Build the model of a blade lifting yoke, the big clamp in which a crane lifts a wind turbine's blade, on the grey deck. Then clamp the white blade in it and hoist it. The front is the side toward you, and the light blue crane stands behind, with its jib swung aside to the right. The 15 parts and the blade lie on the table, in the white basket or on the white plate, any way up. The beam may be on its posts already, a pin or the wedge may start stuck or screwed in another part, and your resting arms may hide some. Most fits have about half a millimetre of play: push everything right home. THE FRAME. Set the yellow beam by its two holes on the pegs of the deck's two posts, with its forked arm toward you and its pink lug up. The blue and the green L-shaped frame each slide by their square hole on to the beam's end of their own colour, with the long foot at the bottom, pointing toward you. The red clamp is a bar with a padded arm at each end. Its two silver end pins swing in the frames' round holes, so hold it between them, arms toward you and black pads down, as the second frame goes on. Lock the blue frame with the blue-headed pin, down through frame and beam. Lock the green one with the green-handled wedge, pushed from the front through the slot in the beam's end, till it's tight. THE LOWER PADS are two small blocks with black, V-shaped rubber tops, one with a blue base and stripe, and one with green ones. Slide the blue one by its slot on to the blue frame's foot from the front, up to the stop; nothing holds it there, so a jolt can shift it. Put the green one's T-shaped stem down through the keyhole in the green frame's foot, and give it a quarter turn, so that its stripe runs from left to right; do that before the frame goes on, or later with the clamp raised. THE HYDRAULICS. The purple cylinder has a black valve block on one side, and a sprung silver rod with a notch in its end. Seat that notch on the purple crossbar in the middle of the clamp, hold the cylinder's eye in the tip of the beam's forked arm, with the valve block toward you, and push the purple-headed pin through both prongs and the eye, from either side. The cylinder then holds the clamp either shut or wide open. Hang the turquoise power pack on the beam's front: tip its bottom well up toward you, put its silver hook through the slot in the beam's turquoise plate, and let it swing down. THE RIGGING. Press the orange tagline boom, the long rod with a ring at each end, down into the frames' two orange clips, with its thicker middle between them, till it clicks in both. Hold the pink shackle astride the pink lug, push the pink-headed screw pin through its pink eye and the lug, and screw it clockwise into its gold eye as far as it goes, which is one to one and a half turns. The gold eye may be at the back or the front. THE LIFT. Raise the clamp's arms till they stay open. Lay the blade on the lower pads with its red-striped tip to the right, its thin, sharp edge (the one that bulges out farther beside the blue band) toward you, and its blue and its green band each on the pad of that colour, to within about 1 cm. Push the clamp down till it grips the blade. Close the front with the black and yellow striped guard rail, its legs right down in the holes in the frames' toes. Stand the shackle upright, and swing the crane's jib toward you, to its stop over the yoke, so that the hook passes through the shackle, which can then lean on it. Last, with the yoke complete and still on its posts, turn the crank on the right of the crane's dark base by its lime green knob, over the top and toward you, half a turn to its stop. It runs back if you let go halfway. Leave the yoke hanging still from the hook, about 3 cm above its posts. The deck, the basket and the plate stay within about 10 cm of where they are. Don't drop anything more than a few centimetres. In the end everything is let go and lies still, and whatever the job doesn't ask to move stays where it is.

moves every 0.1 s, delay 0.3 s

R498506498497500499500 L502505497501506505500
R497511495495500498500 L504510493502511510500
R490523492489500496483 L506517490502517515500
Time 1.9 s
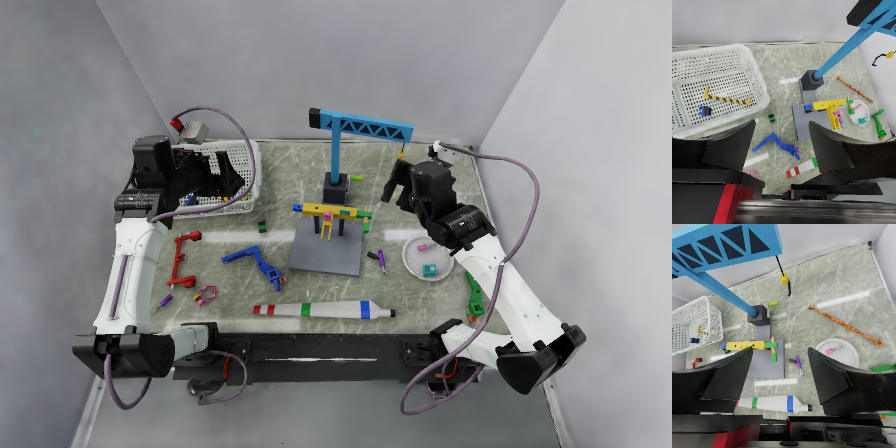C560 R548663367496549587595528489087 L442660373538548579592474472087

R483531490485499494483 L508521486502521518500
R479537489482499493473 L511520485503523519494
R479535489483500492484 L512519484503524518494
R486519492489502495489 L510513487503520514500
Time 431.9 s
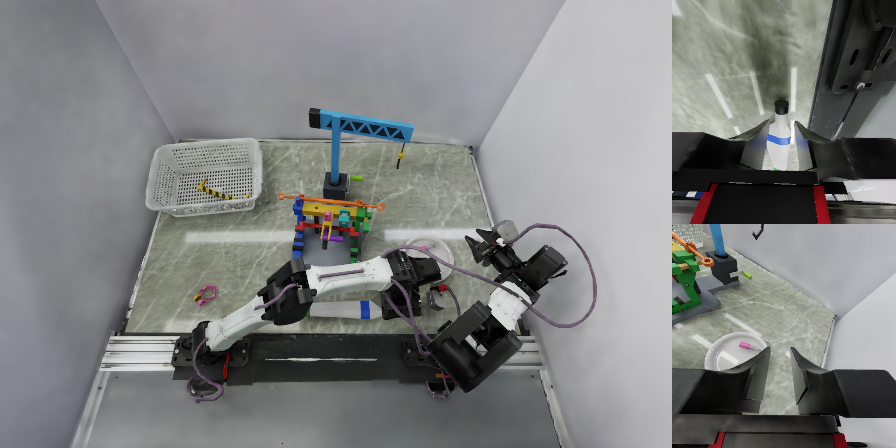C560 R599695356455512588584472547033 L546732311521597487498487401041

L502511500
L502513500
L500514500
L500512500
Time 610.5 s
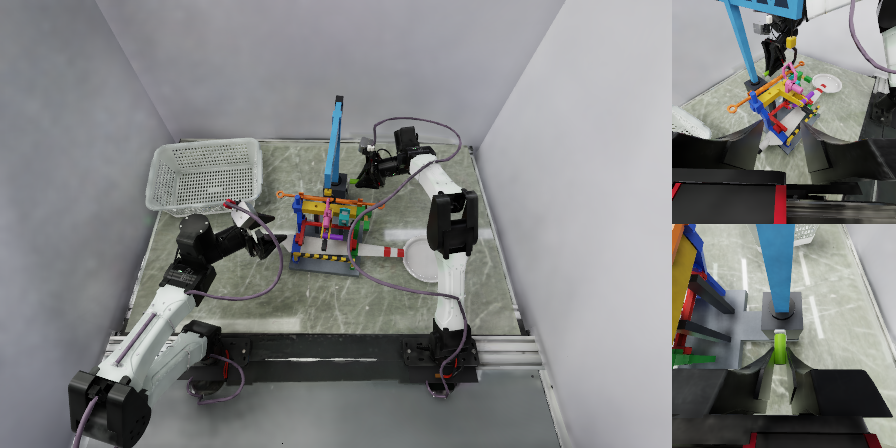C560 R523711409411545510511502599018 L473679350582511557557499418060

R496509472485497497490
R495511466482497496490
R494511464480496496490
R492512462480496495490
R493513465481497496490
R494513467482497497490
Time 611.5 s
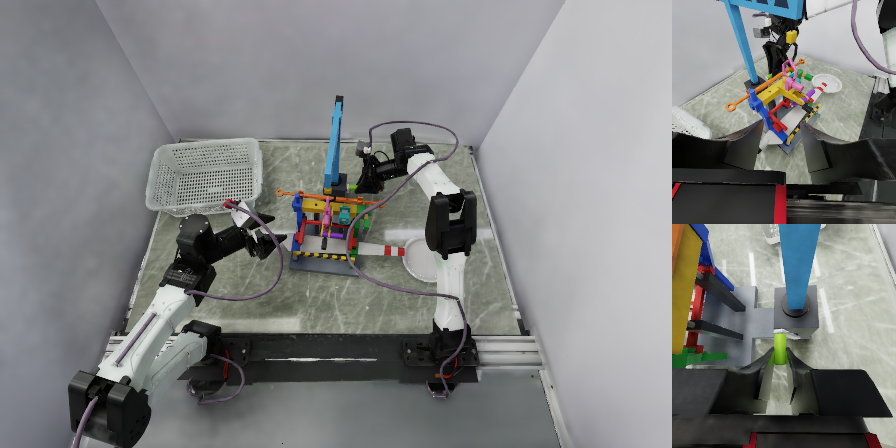C560 R522712404413549504510511599018 L473679350582511557557499418060

R497521465481499497490
R498522466481499497490
R499520470482500497490
R500521471483500497490
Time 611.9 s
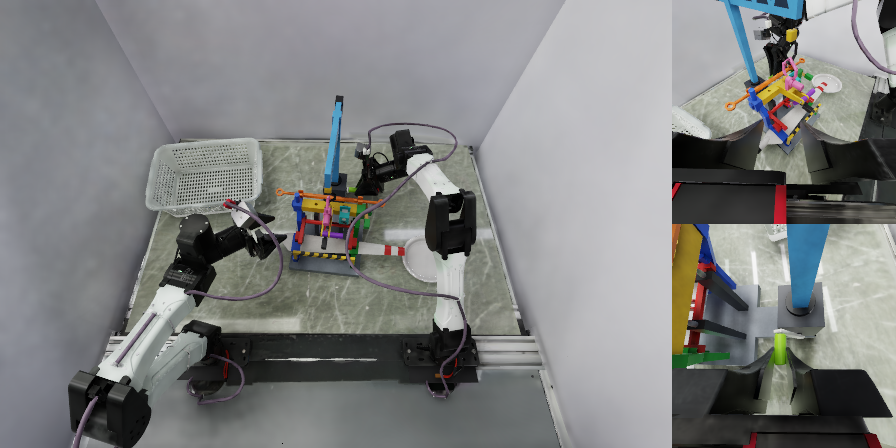C560 R522713402413550502510514599018 L473679350582511557557499418060

R500523471483500497490
R501523472483500497490
R502521475484501497490
R503521476485501497490
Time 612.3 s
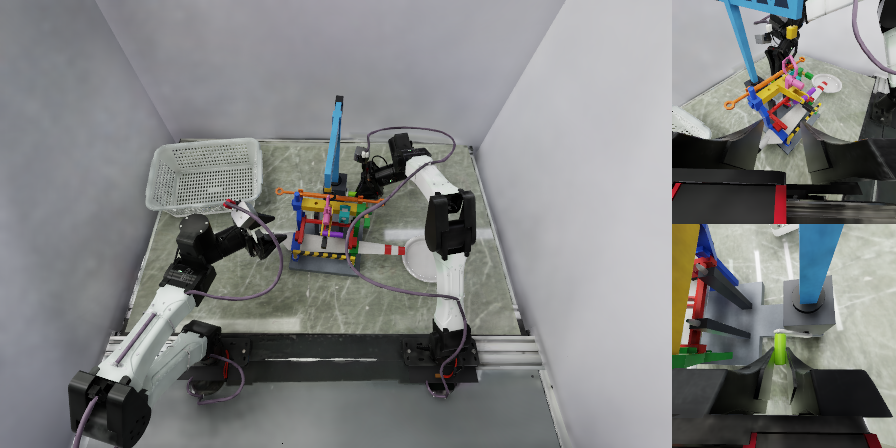C560 R522715399414551500510517598017 L473679350582511557557499418060

R503523477485501497490
R504523478485501497490
R505522480486501497490
R505523480485502497490
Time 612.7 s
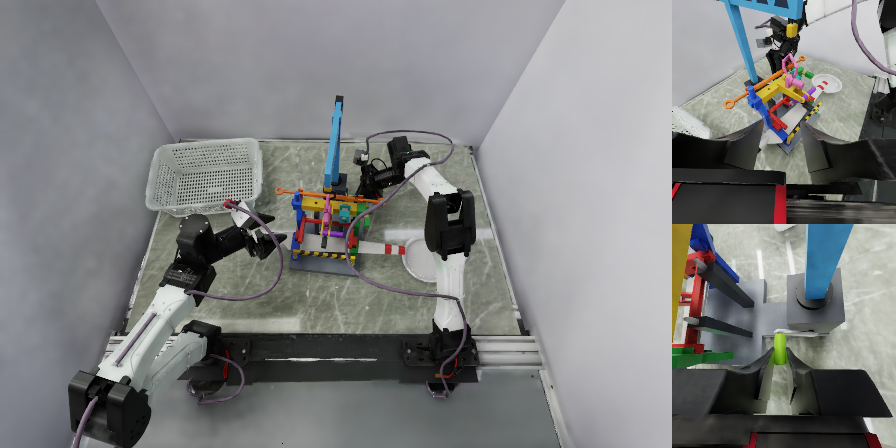C560 R521718398414551498510520597017 L473679350582511557557499418060

R505525481485502497490
R506527482485502497490
R506527483485502498490
R506529483485502498490
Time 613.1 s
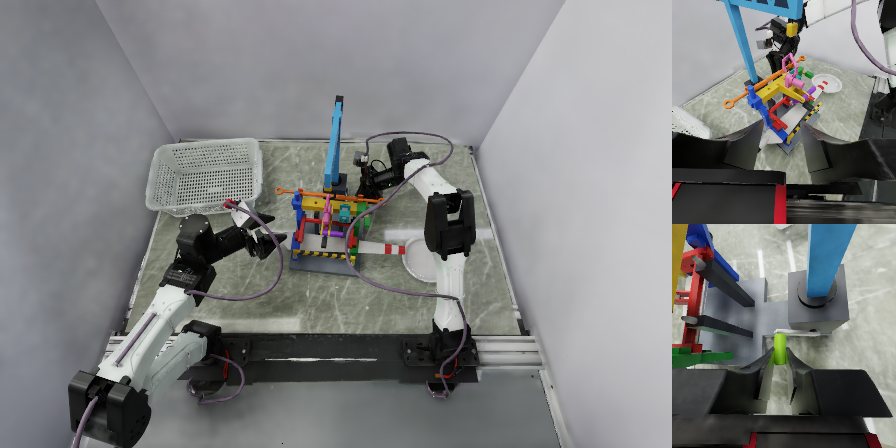C560 R521718397414551498510521597017 L473679350582511557557499418060

R506531484484502498490
R506532485484502498490
R506534485483502498490
R506536486483502498490
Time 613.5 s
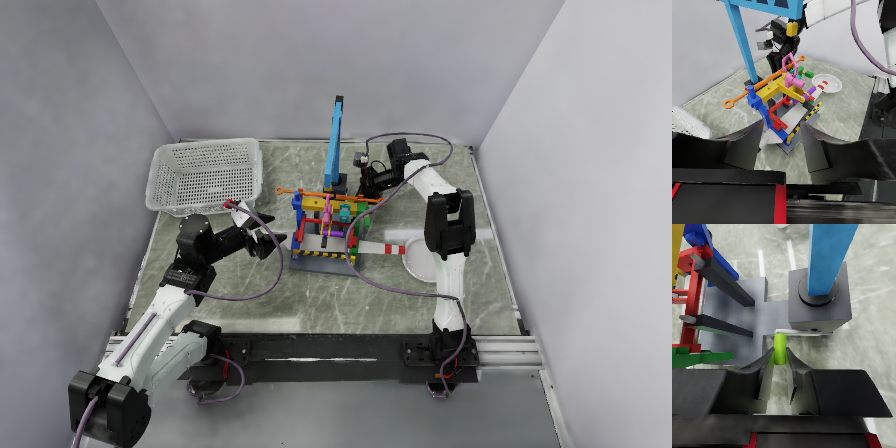C560 R521719397414551498510521597017 L473679350582511557557499418060

R507537487483502499490
R507537489483502499490
R507535491484502499490
R506532492486502499490
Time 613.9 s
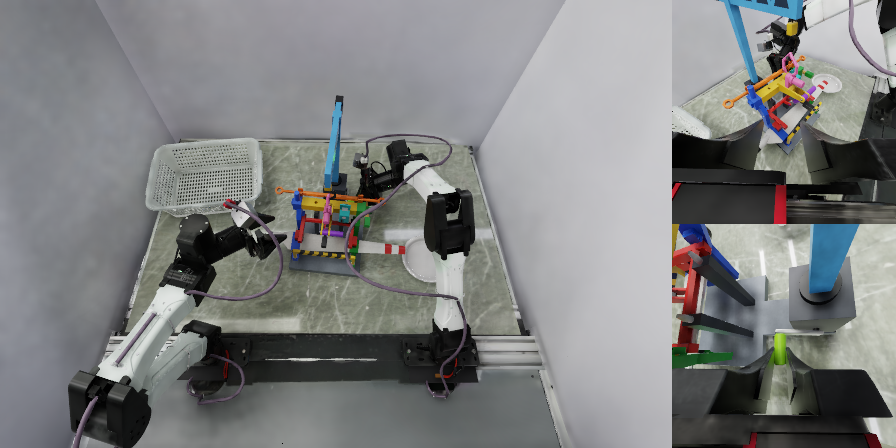C560 R521721397414550497510523597017 L473679350582511557557499418060

R505528492488502498490
R505525493489502498490
R505524493489502498490
R506524493489502498490
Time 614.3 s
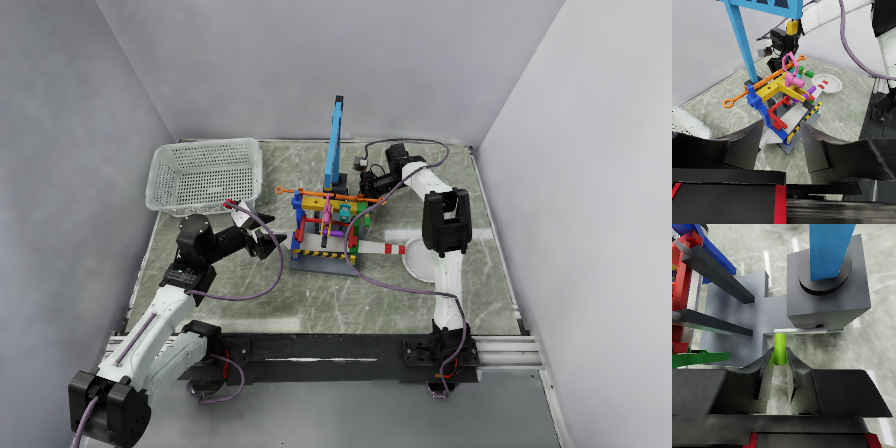C560 R521724396413550494510528595017 L473679350582511557557499418060

R506524493489502498490
R506524493489502498490
R505522493490501498490
R505516493492501498490
R505515492494501497490
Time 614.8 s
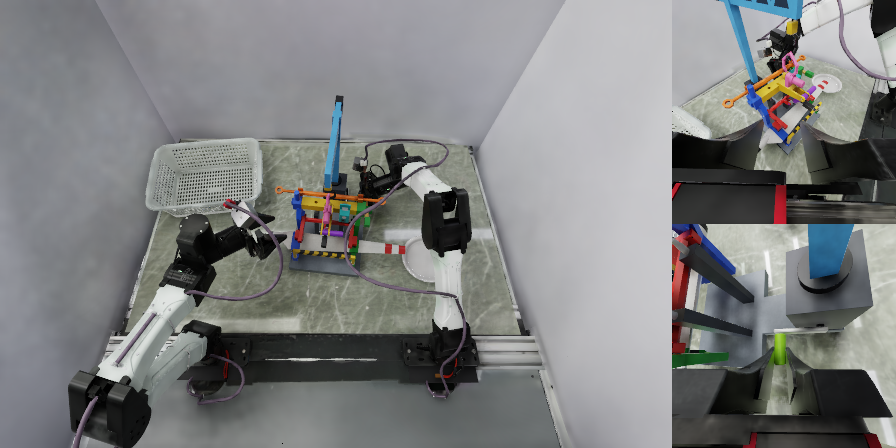C560 R521725396413550494510530595017 L473679350582511557557499418060

R505515493495501497490
R505515493495501497490
R501508491495499499490
R497502489495498501490
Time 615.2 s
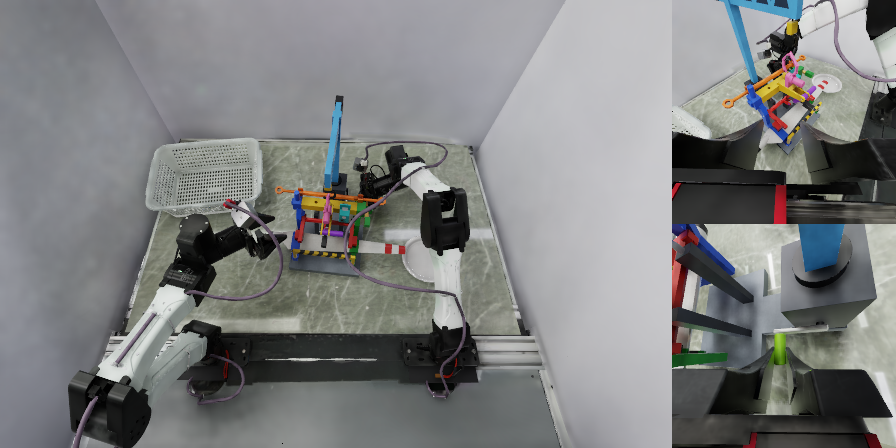C560 R521726396413548492510533594018 L473679350582511557557499418060

R497502489495498501490
R498502489495499501490
R500502490495499501529
R500502490496499501529
R499502490496499501527
R498498497
R497494503505499502500
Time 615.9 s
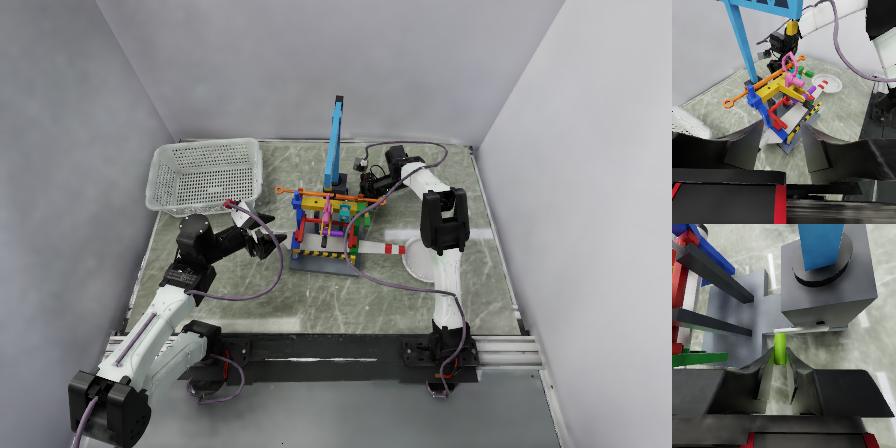C560 R521727395413548491511536593031 L473679350582511557557499418060

R497493505506499503500
R497493506505499503500
R497491506505499502500
R497491506505499502500
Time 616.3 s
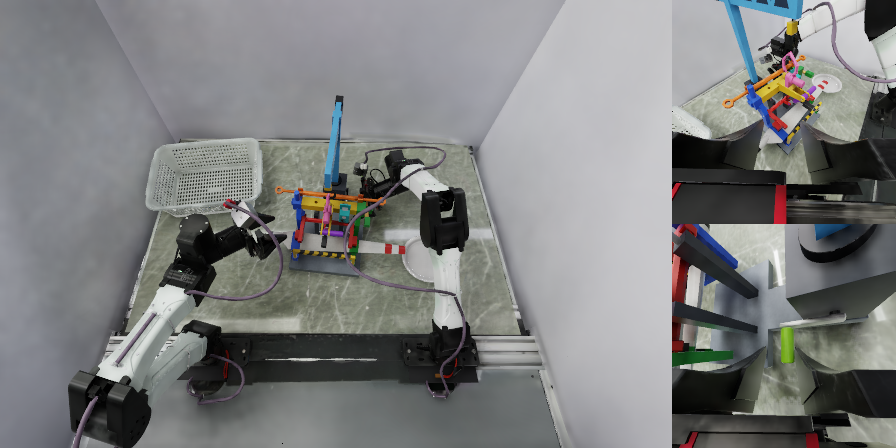C560 R522729391414549488511542590045 L473679350582511557557499418060

R502490505504499502500
R508488503503499501500
R517484503
R523480503
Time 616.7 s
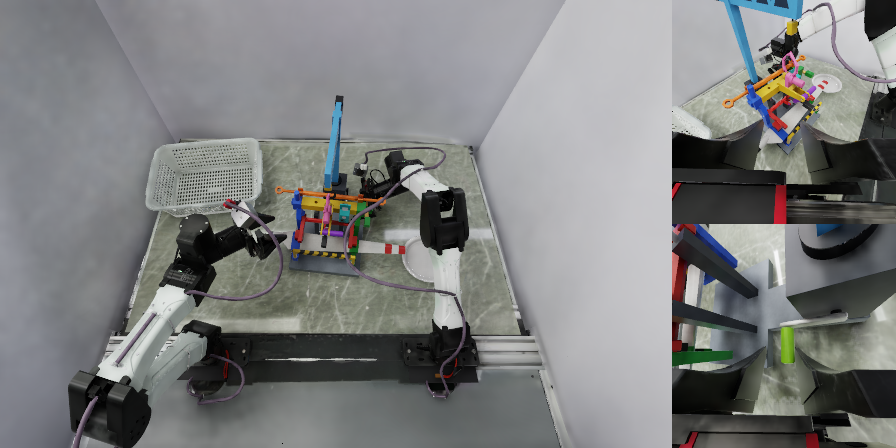C560 R522729391413548488511542590045 L473679350582511557557499418060

R532476505
R537476504
R528482501
R525488497
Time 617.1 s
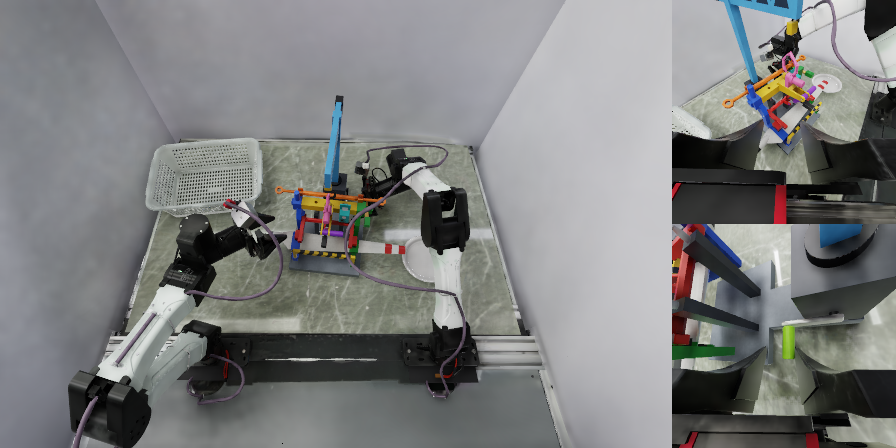C560 R524727392413548488509539592045 L473679350582511557557499418060

R521492493497499500500
R521493494497499500500
R520496496497500500500
R519497497496500500500
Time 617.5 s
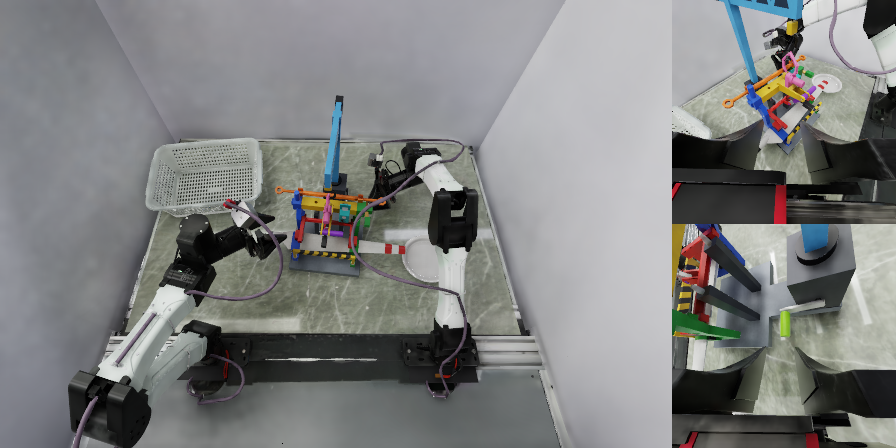C560 R532720395413548490509536593045 L473679350582511557557499418060

R516500497496500499500
R514501496496500499500
R515502495495501499500
R514503496495501499500
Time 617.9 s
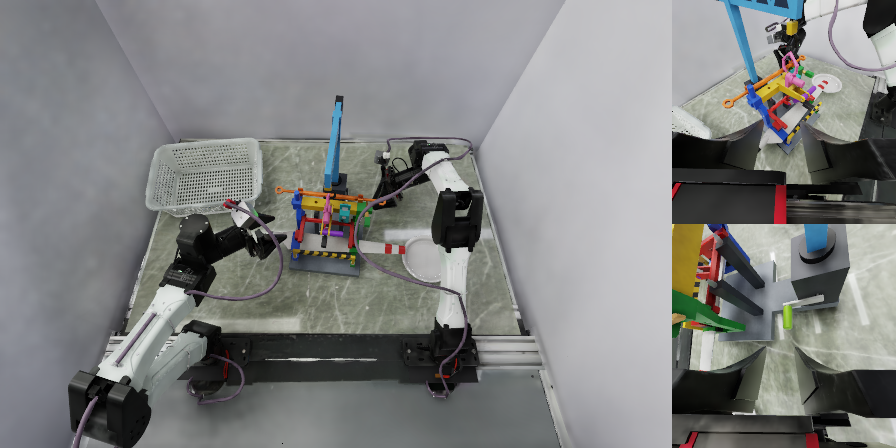C560 R536717395413548491509534594045 L473679350582511557557499418060

R514502498496501499500
R514502499497501499500
R512504498496501499500
R510506498496501499500
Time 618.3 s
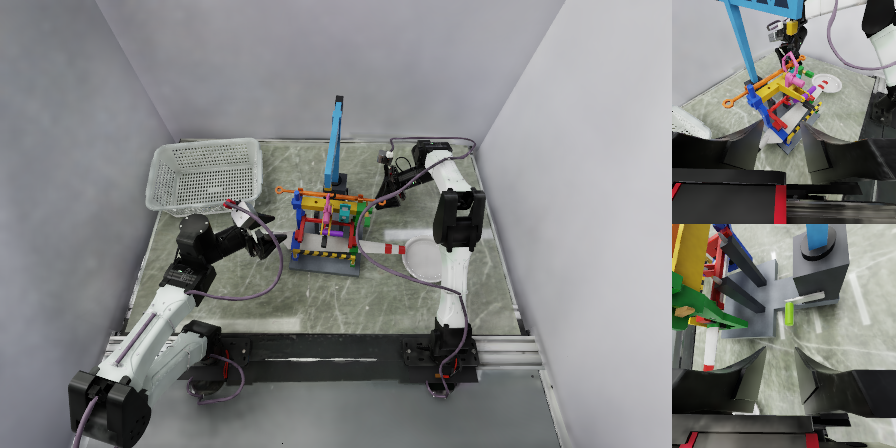C560 R538715394413548490509535593045 L473679350582511557557499418060

R509506498496501499500
R508506498496501499500
R507506498496501499500
R507506498496501499500
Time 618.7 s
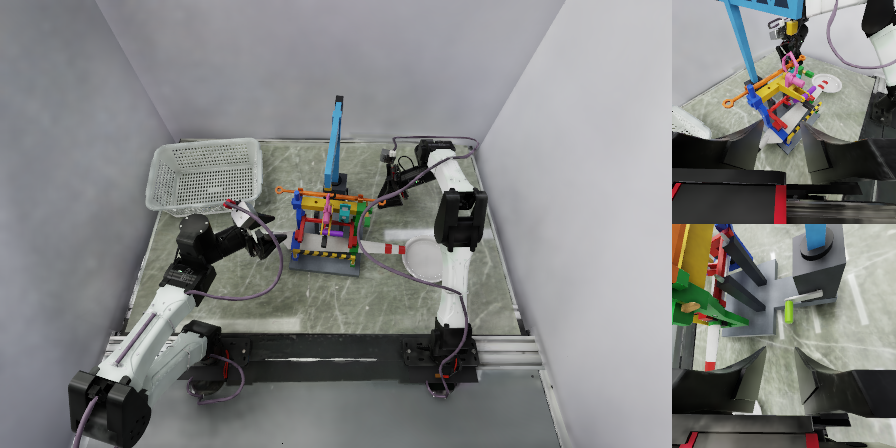C560 R540715394413548491509534594045 L473679350582511557557499418060

R507506499496501499500
R505504499497500499500
R503502499
hold
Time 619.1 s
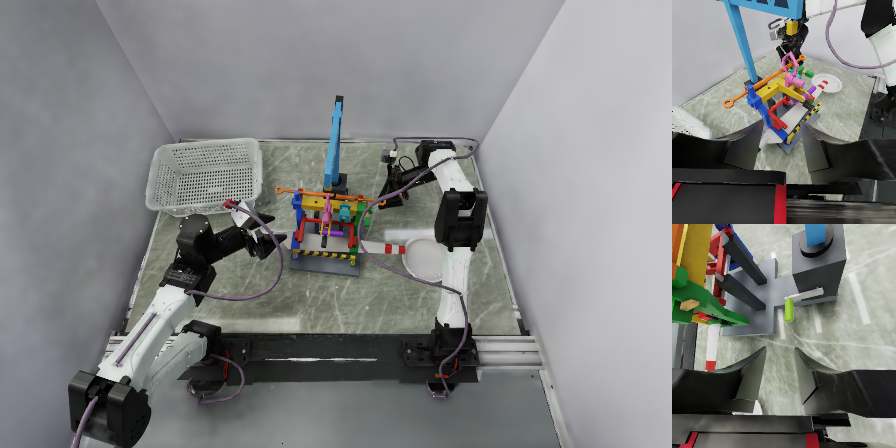C560 R541715394413548490509536593045 L473679350582511557557499418060

hold
hold
hold
hold
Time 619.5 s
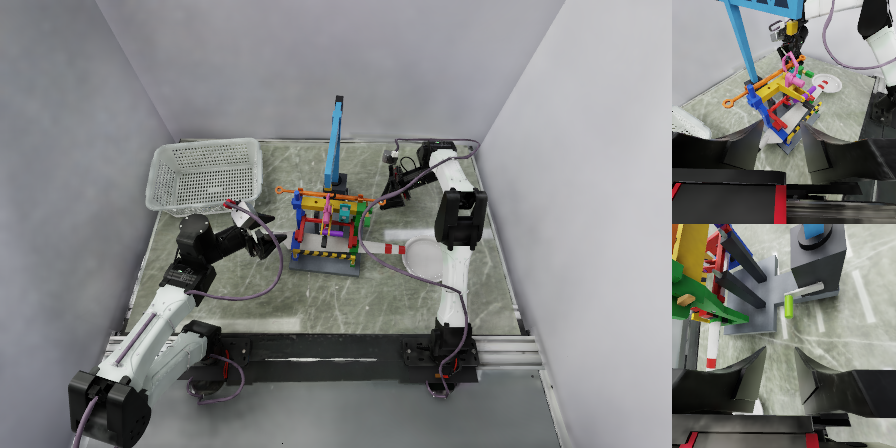C560 R542716394413547489509538592045 L473679350582511557557499418060

hold
hold
hold
hold
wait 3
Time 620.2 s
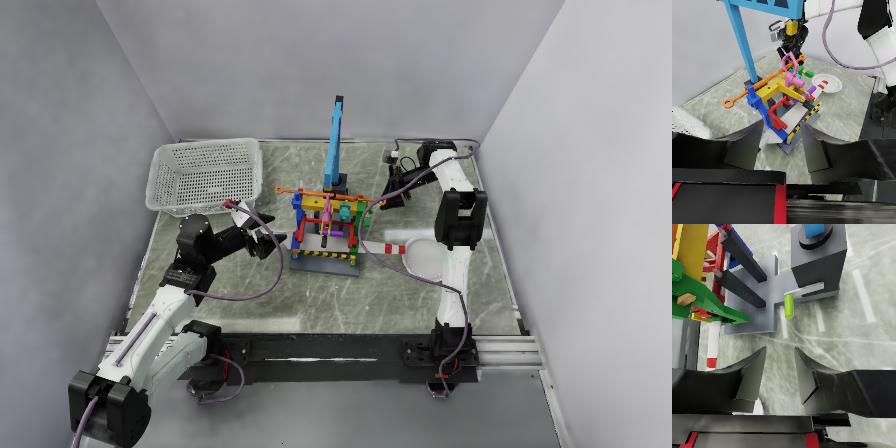C560 R542716394413548489509538592045 L473679350582511557557499418060

hold
hold
hold
hold
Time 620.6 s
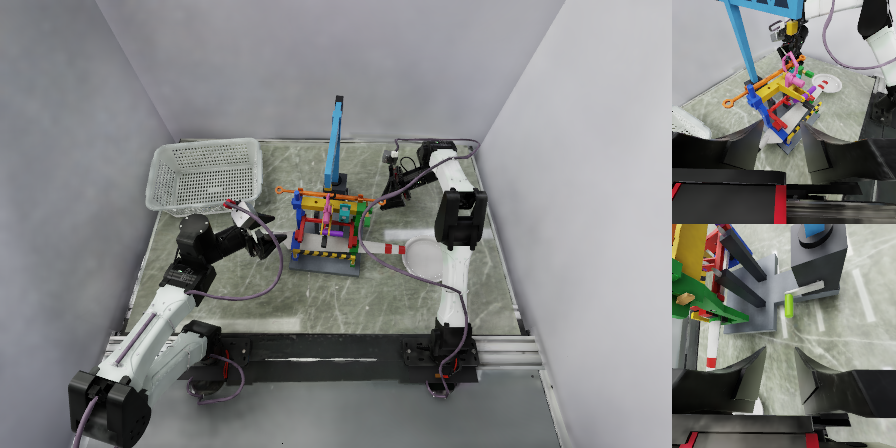C560 R542716394413548489509538592045 L473679350582511557557499418060

done
